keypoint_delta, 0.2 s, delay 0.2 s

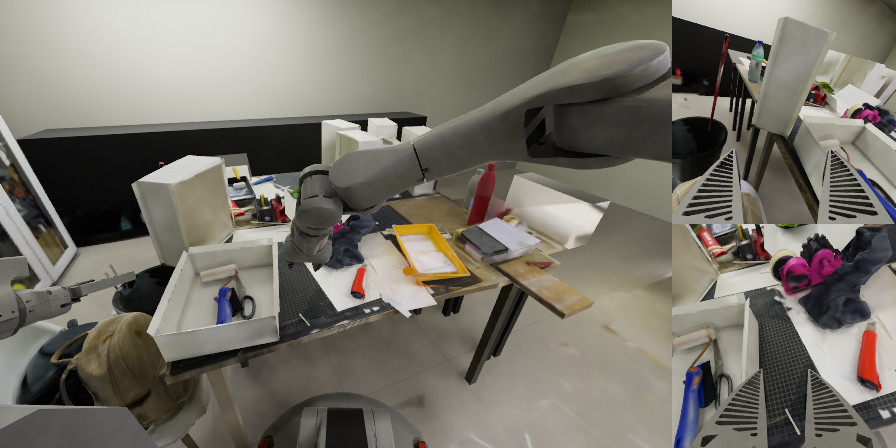R -84 452 565, -18 84 52, 98 15 10, 55. L -547 448 502, 19 40 89, 96 -28 -8, 113. Base. Camera 590, 0 50 87, 100 0 0

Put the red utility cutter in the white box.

R537501513516505509526499497 L500500500504499499496502500 B500500500
